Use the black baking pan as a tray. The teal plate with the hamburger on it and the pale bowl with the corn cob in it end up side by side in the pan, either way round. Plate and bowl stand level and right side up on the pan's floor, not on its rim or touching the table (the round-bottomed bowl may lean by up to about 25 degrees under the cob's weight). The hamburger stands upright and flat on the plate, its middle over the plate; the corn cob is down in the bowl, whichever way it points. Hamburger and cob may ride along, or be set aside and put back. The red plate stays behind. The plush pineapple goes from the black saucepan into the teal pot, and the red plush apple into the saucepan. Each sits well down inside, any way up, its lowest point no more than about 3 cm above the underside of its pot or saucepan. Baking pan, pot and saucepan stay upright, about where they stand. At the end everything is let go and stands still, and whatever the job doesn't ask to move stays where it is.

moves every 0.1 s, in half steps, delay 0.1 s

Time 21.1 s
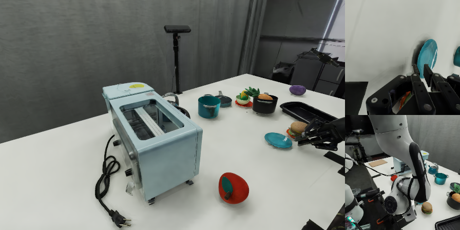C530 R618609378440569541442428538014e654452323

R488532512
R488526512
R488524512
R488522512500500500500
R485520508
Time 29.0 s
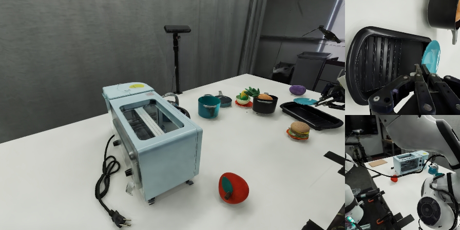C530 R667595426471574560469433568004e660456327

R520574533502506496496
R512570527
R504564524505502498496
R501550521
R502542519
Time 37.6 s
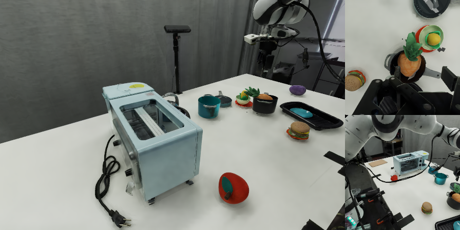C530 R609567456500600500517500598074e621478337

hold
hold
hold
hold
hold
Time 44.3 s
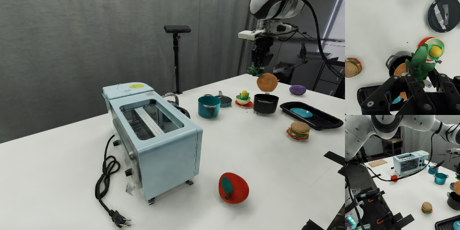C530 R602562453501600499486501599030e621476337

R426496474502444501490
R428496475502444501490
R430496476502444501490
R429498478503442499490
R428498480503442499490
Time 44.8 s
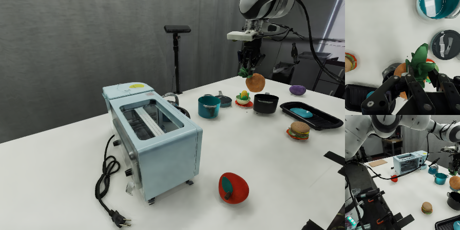C530 R587562448500600498455502589030e618475334

R428498480504442500490
R427498482504442502490
R429500482504442502490
R428500484504442500490
R428502484504442500490
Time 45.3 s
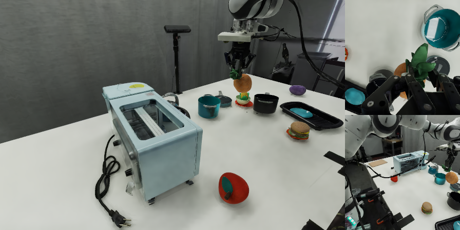C530 R573562443500600498427501568030e614476333

R425506485503442499490
R425510485503442499490
R426516488503442499490
R426522488503442497490
R426526488502442496490
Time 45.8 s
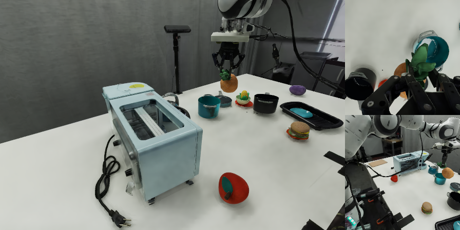C530 R558561438499600499408499540030e611477332

R424528489502442496490
R419530489502442496490
R425550500504448500490
R430568509508454502490
R451562515506468501490
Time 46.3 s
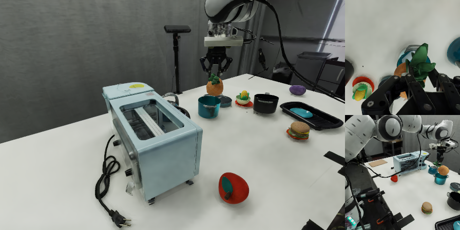C530 R545565434499600499400499509030e607483333

R474574512506480501490
R490584508504488500490
R497570507504490500490
R496572505504492502490
R496568505504492502490
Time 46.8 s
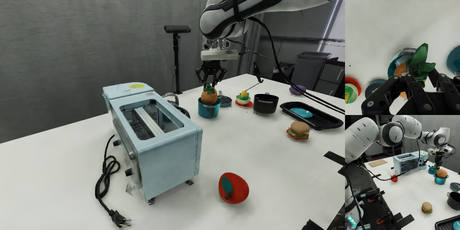C530 R541577434499600499400499500030e605490334

R494566504504494502490
R496552505504494502490
R493546506504494502490
R492542507504494502490
R491540509504494502490
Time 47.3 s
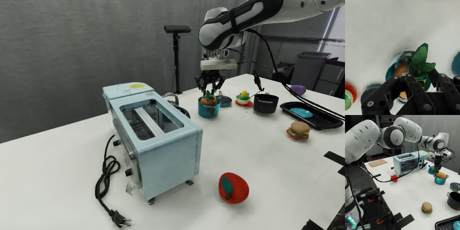C530 R541585434499600499400499500030e605493335

R490538511504494502490
R490536511505494503490
R494524508504494502490
R498516504502494501490
R502508501501494498490
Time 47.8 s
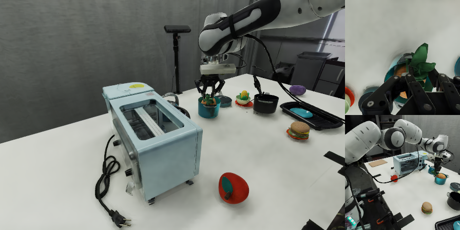C530 R541589434500600499400500500030e604495335

R502508501501494498490
R500508500501494498490
R500508500501494498490
R500508500501494498490
R500508500501494498490
R500508500501494498490
R500508500
R500508500
R500508500
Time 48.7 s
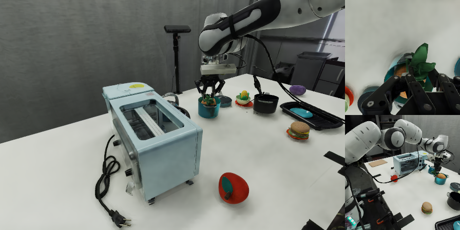C530 R542589434500600499400500498030e604495335

R499504502
hold
R500500504
R500500504
hold
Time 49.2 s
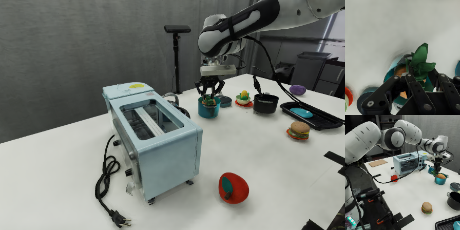C530 R542590434501600499400501497030e604495335

hold
hold
hold
hold
R500500500500500500531
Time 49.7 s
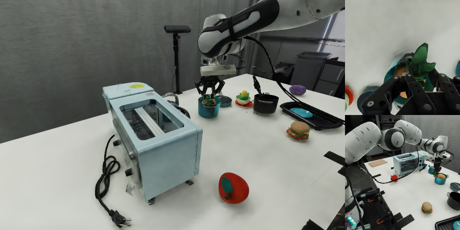C530 R542590434501600500400501497030e604496335

R500500500500500500531
R500500500500500500530
R498500499499500502523
R498500499499500502515
R499500497499500502507
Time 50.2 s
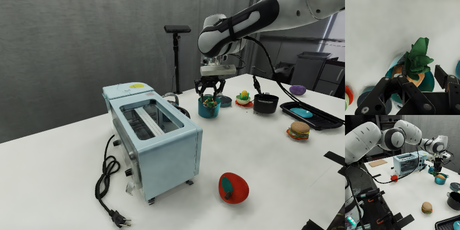C530 R542590435501600500400501497056e604496335

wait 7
R505472494498500499500
R510444489497502497500
R506426478498496499523
R503414464500492500523
R504430438498482499521
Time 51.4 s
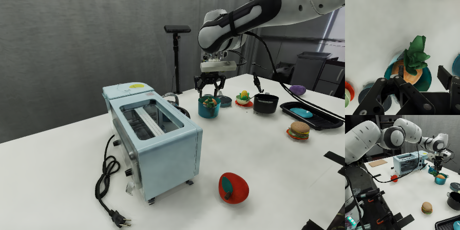C530 R541584435500600501400500496067e604493334

R505450412496474498512
R508468393497470497505
R510476383499466497500
R516478380500466496500
R521474378500464496500
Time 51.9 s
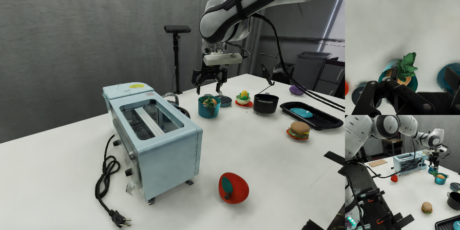C530 R538577421498600499402498478083e605476326

R523472379502464496500
R525470379502464496500
R524474381503464495500
R524476381504464495500
R521480384503462497500
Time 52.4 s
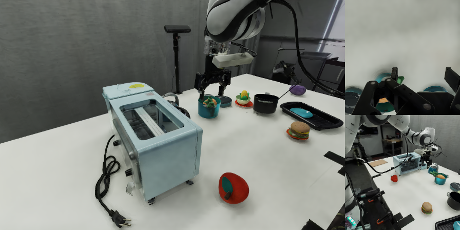C530 R538574404499600498409498459083e608464318

R521482384503462497500
R522484387503462497500
R520486390505464498500
R520488390505464498500
R519488392505464498500
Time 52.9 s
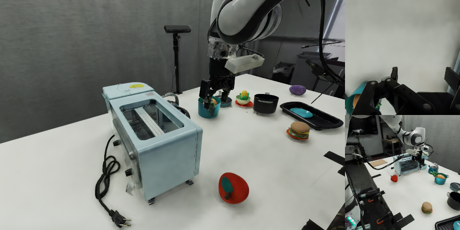C530 R538573382499600498421498439083e613453308

R519490392505462498500
R518492396505462498500
R517498398505462498500
R516504399505462498500
R515512401507462499500
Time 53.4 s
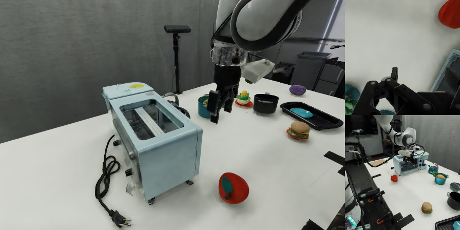C530 R538574365499600497435497424083e617448301

R514518403507462499500
R513522405507464499500
R512522407505464498500
R512522408504462500500
R512520413504464500500
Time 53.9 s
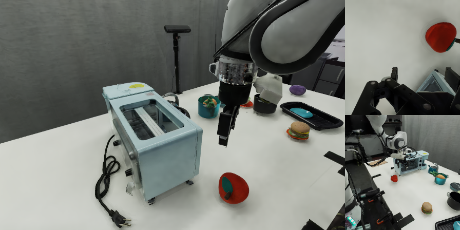C530 R538580347500600497453498412083e618445296

R511510439506472501500
R511508448506476501500
R508504453506478501500
R508504455506478501500
R506502459506480501500
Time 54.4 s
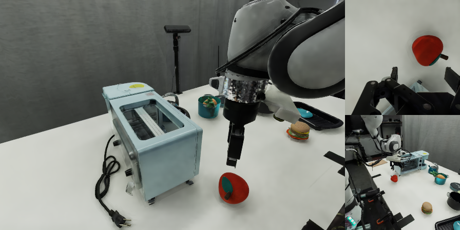C530 R539585334500600498468498405083e618444293

R505500465506482501500
R506498472504484500500
R506496477504486500500
R506496478504488500500
R505496480506490501500
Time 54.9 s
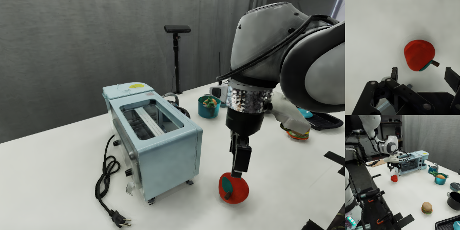C530 R539587329500600497476498403083e618444292

R505496480506490501500
R504496482506490501500
R504492486504492500500
R503490493504494500500
R503488497504494500500
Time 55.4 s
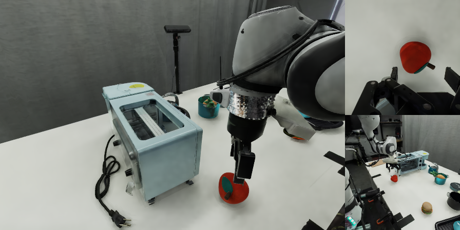C530 R539588326500600498479498402083e618444292

R503488497504494500500
R503488497504496500500
R503488497504496500500
R503490497
R503492497
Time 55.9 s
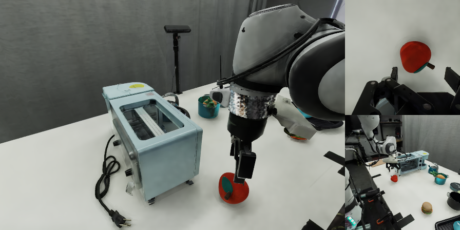C530 R539587326500600499481499402083e618443291

R503496497
hold
hold
hold
hold
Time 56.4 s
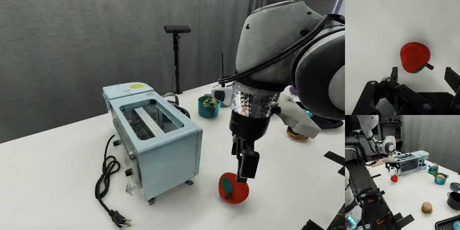C530 R540586326500600500481500402083e619443290

hold
hold
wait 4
R493526506502500501500
R490550508503500503500
R490574508
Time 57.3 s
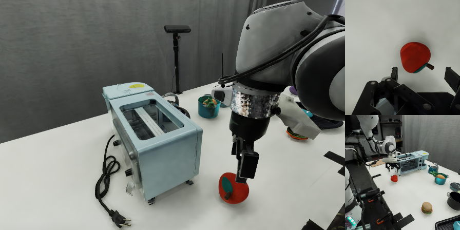C530 R540587326500600501481500402083e619443291

R490590507
R494594508
R493594510
R490582513
R487574514
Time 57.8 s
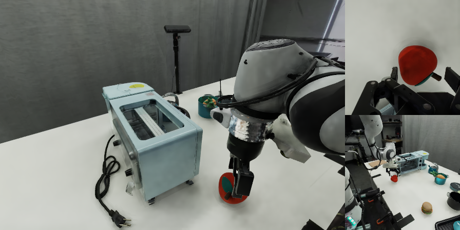C530 R540602325499600501481500402083e611449296

R493544510
R502518505499500497500
R502504505
R501498507
R501498507499500497460
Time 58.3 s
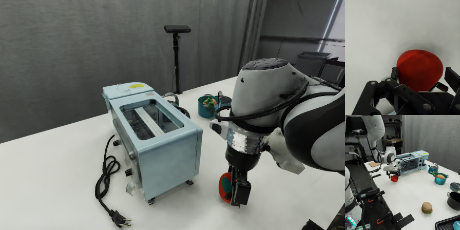C530 R540607325499600500481500402083e607452299

R501498507499500497460
R501498507499500497460
R501500503499500497460
R501502498499500497460
R501502498499500497460
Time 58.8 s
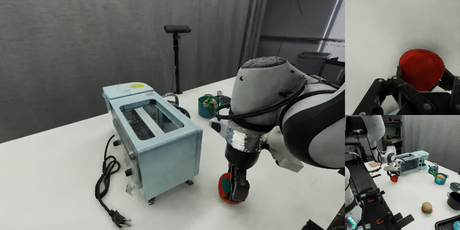C530 R540607326499600500481500402068e607452299

R501502498498500499460
R500504500
hold
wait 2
R507484494
R513464491496500498490
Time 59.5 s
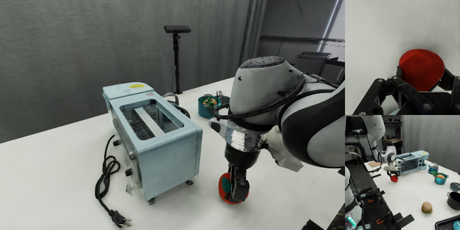C530 R540607326500600500481500402068e608452298

R510446493
R503432497500500500490
R498428504
R497428507
R502446505
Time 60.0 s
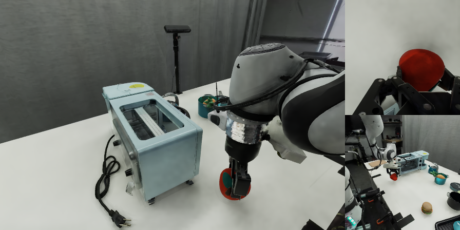C530 R540600325501600499481499402068e610449296

R505464504
R505478503
R506486501
R506486501
R506486501
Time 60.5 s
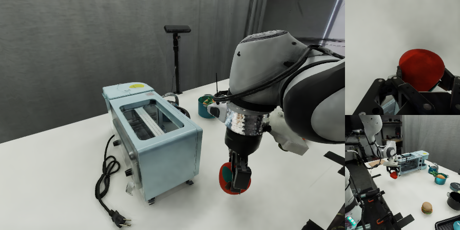C530 R539596326501600499481500402068e613447295

R506488501
R507488499
R505492498
R503496497
hold
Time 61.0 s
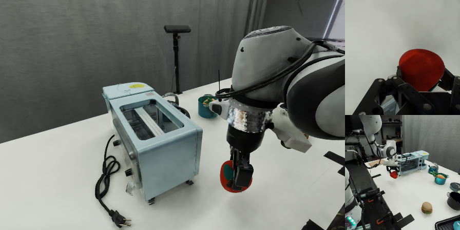C530 R540594326501600500480500402068e614446294

hold
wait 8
R509492519
R520484538502504501490
R534472560
R544462571502506501490
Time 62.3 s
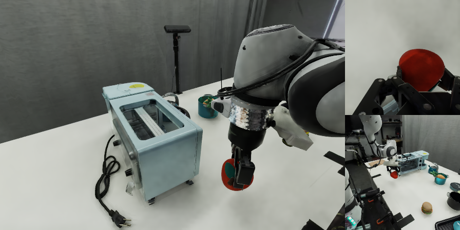C530 R542593329500600500479500402068e616445295

R553454575500506500490
R557452573501508498490
R558450569501506498490
R557452566501506498490
R557452566501506498490
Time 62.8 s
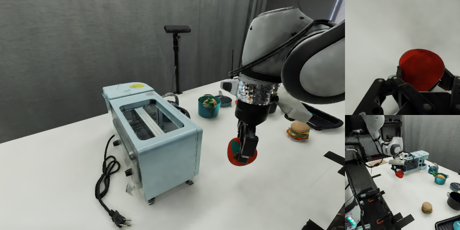C530 R549587343499600500475500403068e622443295

R557454566499506497490
R555454567499508497490
R552454568498508499490
R549454571500506500490
R548454573500506500490
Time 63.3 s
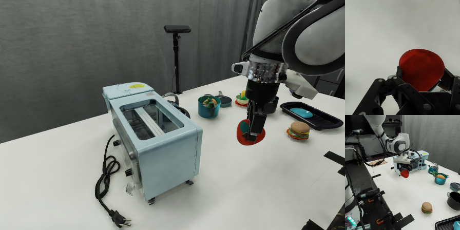C530 R559580356499600500470500405068e627441295

R549458576499506497490
R549462576499506497490
R550470578499508497490
R549476580498508499490
R548484582498508499490
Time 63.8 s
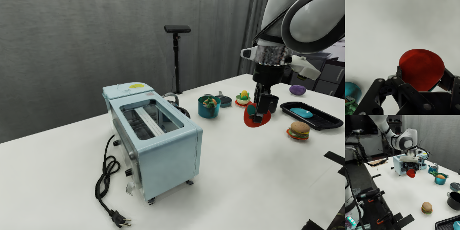C530 R569573370499600501465500406068e631440296

R549492584498506499490
R546500585499506497490
R546506587497506497490
R545508589497508497490
R544508591496508498490
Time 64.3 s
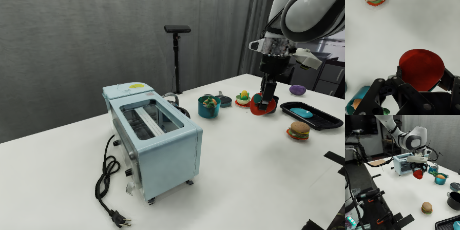C530 R579571385499600501461501408068e633441300

R545508594496506498490
R547506594496506498490
R547506594499506497490
R545508594499508497490
R546508592497508497490
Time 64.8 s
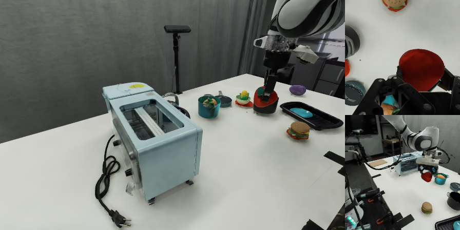C530 R589571400499600501456500410068e632444307

R546508592497508497490
R547508594496506498490
R548508597498506499490
R548510597498506499490
R548510597497508497490
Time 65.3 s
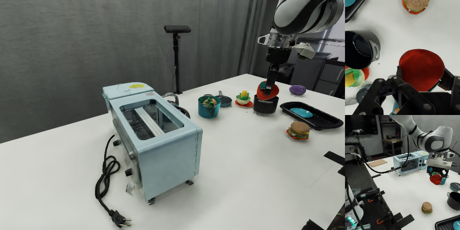C530 R598571415499600501452500412068e633449315

R548512597497508497490
R548516597497506497490
R548522597499506497490
R548526597499506497490
R548530597496508498490
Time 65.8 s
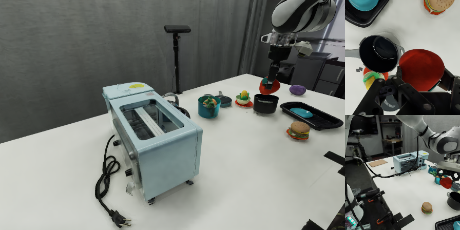C530 R608572430499600501448500415068e633455324

R547534599495508497490
R535528580496504498490
R534536580497504497490
R534544580497504497490
R525536565
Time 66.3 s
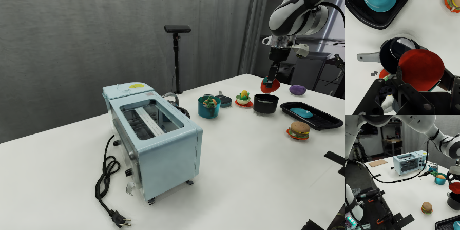C530 R616577444499600499444499417068e634466334

R519556559501502498490
R511574553505502498490
R505564542505502498490
R503572532506500496490
R501568522
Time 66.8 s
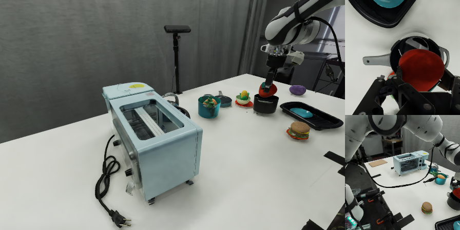C530 R619586449499600500443499418068e634474340

R501566518
R499560517
R498552519
R498542519
R497534521
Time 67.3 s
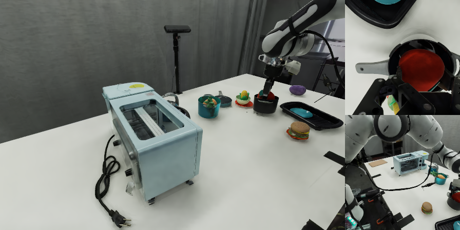C530 R619596450499600500443500418068e634479343

R497528521
R498518514
R498510508500500500490
R499504502
R501502498
